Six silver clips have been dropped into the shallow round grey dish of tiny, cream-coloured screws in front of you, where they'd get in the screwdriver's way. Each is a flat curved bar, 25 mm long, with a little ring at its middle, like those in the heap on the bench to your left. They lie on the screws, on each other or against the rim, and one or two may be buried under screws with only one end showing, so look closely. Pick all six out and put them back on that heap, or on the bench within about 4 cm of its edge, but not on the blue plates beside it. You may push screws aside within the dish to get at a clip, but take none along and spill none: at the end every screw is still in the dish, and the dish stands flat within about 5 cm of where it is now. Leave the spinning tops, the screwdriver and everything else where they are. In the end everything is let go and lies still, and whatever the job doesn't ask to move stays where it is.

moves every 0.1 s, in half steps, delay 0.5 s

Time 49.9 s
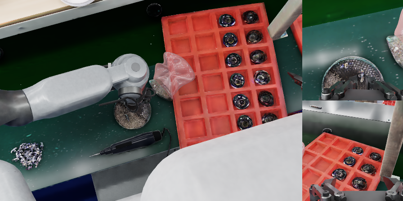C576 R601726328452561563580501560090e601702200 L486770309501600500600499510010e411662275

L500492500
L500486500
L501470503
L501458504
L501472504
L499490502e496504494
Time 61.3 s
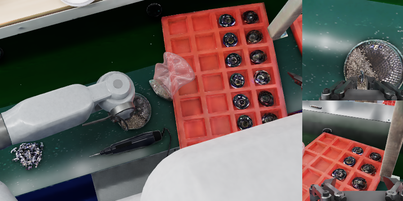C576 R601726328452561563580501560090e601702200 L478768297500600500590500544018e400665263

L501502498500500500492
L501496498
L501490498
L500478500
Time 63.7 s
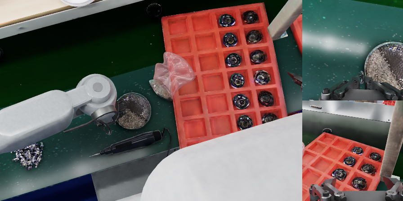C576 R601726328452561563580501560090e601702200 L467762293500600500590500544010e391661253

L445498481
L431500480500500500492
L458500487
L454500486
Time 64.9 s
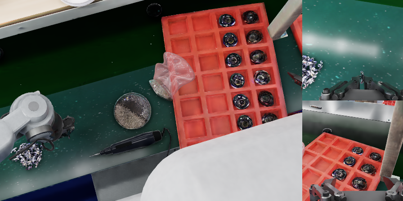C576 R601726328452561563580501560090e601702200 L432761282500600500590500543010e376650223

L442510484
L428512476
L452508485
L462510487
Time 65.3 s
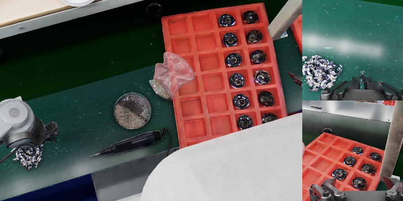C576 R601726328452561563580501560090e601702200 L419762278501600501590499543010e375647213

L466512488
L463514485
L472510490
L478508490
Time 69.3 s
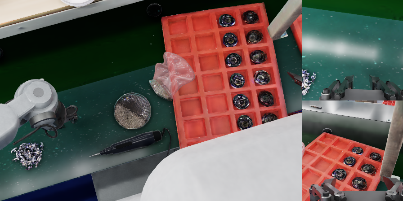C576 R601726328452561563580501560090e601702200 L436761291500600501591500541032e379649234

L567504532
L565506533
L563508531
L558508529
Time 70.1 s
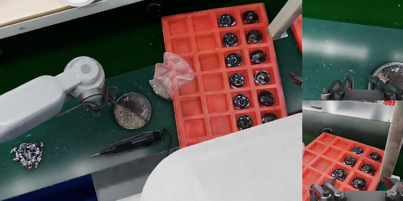C576 R601726328452561563580501560090e601702200 L462762305500600500592500540032e392659256

L523506512
L518506509
L513504507
L511504504
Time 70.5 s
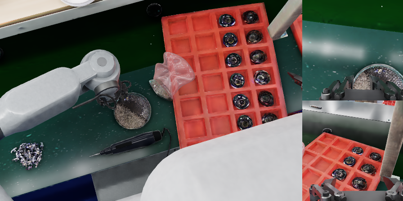C576 R601726328452561563580501560090e601702200 L471763309500600500592500540032e398663263

L511504504
L512504502
L509504503500500500500
L509506503
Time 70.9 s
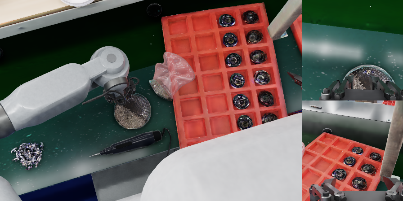C576 R601726328452561563580501560090e601702200 L475764311500600500592500540032e402665266

L508504503
L504502499
hold
hold
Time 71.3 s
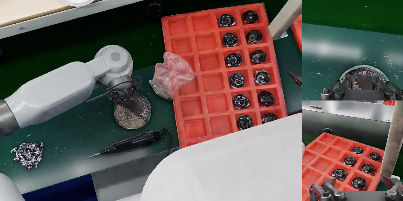C576 R601726328452561563580501560090e601702200 L477765312500600500592500540032e404665267

hold
L501514498
L500524500
L501524498
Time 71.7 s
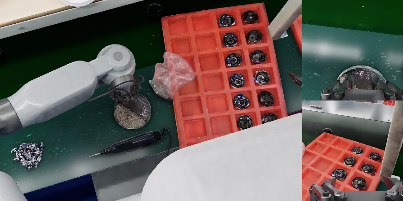C576 R601726328452561563580501560090e601702200 L478765313500600500592500540032e405666268

L499518497
L501512498
L501508498
L501504498500502500469
L499502497500502500469
L499502497500500500478
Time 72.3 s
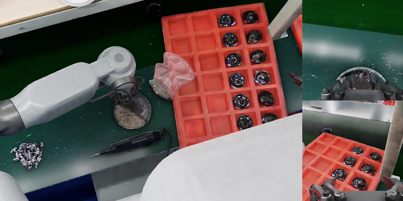C576 R601726328452561563580501560090e601702200 L479769313500600501591500540032e406668268

L499502497500500500478
L499502497500500500478
L501494498
L500486500
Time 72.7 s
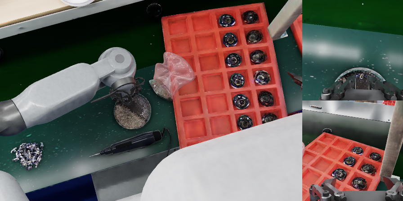C576 R601726328452561563580501560090e601702200 L479770313500600501592500540023e406668268

L500472500
L499460504
L502472505
L501488504
L499496502
hold
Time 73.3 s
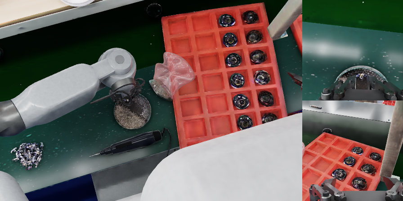C576 R601726328452561563580501560090e601702200 L479769312500600500592500540023e406668268

hold
hold
hold
hold
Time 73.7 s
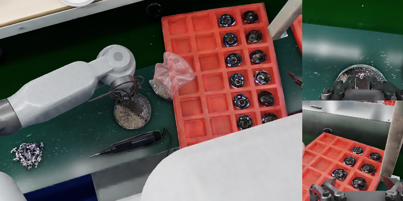C576 R601726328452561563580501560090e601702200 L479764312500600501592500540023e404666267

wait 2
L486494491
L471490481
L453488471
L445490464
L451492466
L451496464
L448496462
L438498459
L467498473
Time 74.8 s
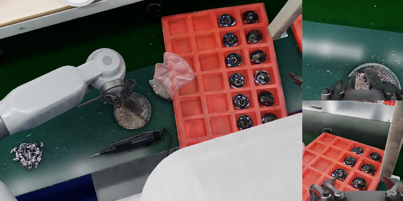C576 R601726328452561563580501560090e601702200 L471762308500600501591500540023e398663262

L465500473
L453498466
L436500458
L467500473
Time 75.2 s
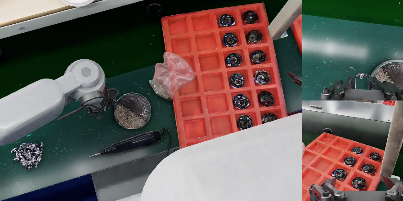C576 R601726328452561563580501560090e601702200 L460761301500600501591500540023e390660253

L467502473e483496458
L453502466
L437504456
L467502473
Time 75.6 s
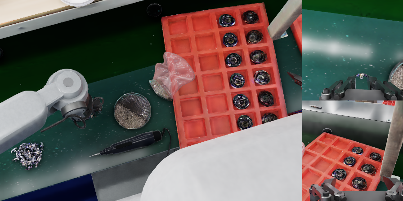C576 R601726328452561563580501560090e601702200 L449760294500600501592500540023e383657242

L468504472
L453506464
L436508454
L466506471
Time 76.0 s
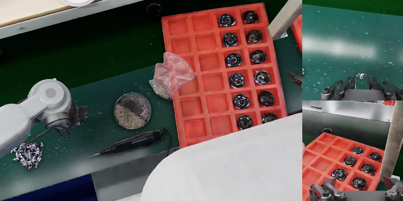C576 R601726328452561563580501560090e601702200 L441760289500600501592500540023e380654233

L468506472
L453508464
L436510452
L464508470
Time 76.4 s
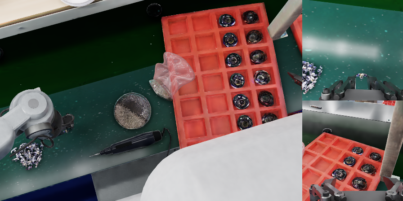C576 R601726328452561563580501560090e601702200 L429761283500600501592500540023e376651222

L466510471
L453512464
L439516455
L462512470
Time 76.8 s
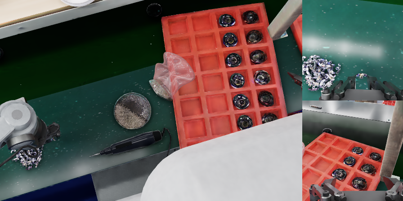C576 R601726328452561563580501560090e601702200 L422761278500600501592499540023e375648213

L471512475
L472512477
L469514474
L476512479
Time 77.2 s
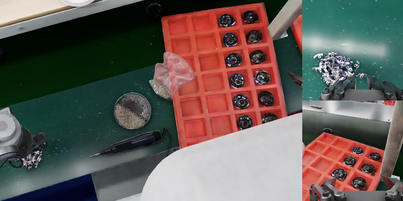C576 R601726328452561563580501560090e601702200 L411763271500600502592499540023e374644204

L481510483
L486508486
L489508488
L491510488
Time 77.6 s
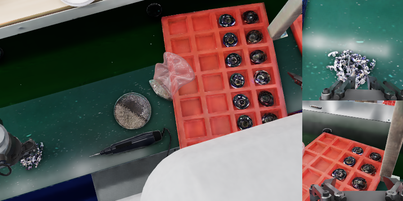C576 R601726328452561563580501560090e601702200 L405765267500600502592499540023e375643199

L489510488
L490510486
L490510486
L493508489
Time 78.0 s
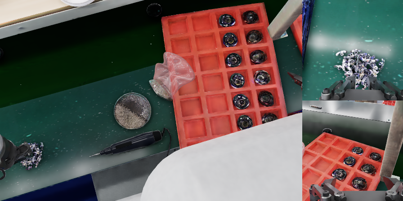C576 R601726328452561563580501560090e601702200 L402766265500600501592499540023e375642197

L496506492498500499514
L498504493498500499509
L498504493498500499506
L500504494
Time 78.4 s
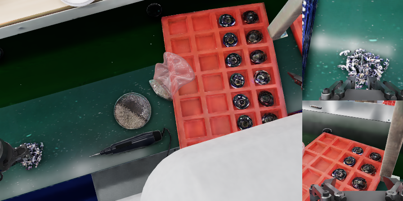C576 R601726328452561563580501560090e601702200 L401767264500600501592499540023e375642196

L499504496
L501502496
hold
hold
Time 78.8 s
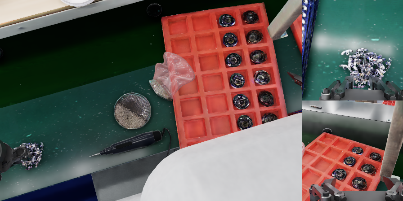C576 R601726328452561563580501560090e601702200 L400767264500600501592499540031e375642196

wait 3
L500486500
L500470500
L498442506502500501540
L499424508502500501540
L501428509502500501540
L507450511503502499529
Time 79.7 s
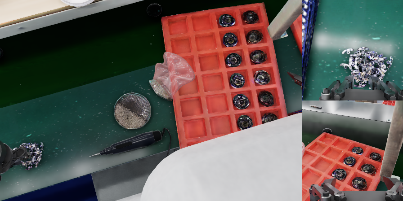C576 R601726328452561563580501560090e601702200 L400767262501600500592499540031e375641195

L499462504501504498517
L494476500501502498507e499458508
L490486499e500476500
L496494501
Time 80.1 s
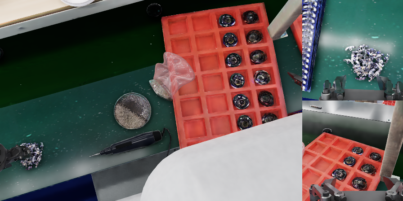C576 R601726328452561563580501560090e601702200 L401755263499600500591501541073e375636192

hold
L501498504
hold
hold
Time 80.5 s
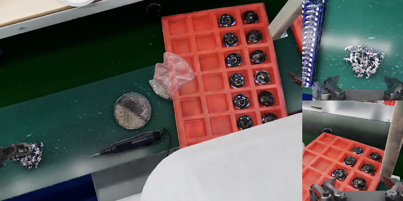C576 R601726328452561563580501560090e601702200 L400751263501600500592499540089e375630193

hold
hold
hold
hold
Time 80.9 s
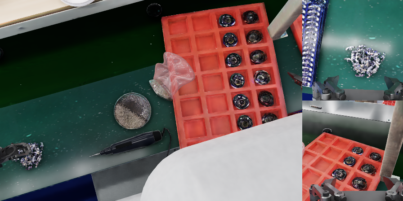C576 R601726328452561563580501560090e601702200 L400750263500600500592499540089e375629193

hold
hold
hold
hold
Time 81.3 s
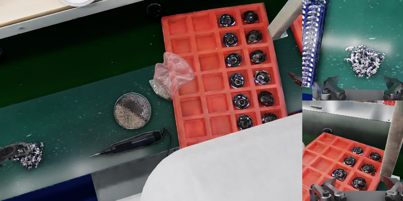C576 R601726328452561563580501560090e601702200 L400750263501600500592499540089e375629193

hold
hold
hold
hold
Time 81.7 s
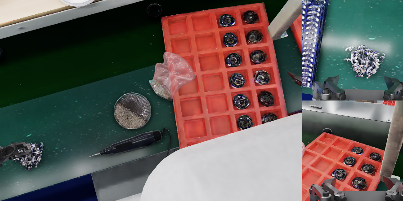C576 R601726328452561563580501560090e601702200 L400750263501600501592499540089e375629193

done
